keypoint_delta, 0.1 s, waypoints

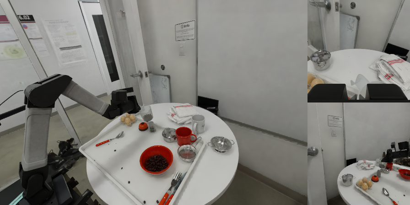R -149 380 719, 35 27 90, 94 -13 -32, 4. Camera 575, -6 44 90, 99 15 0

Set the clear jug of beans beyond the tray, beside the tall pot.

R494516536514510493505511494
